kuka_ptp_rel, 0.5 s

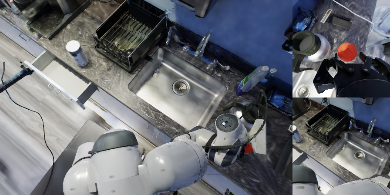R joints -59 15 12 -120 -52 159 -113, 460 -506 359, 17 -53 -83, -95 -32 1, 87. Camera 146 -168 1240, 30 19 -93, 52 -85 0

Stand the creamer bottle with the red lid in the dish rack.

PTP_REL {A1 0.23, A2 1.40, A3 -0.51, A4 0.93, A5 -1.40, A6 0.49, A7 1.02}
GRIP(87.3)
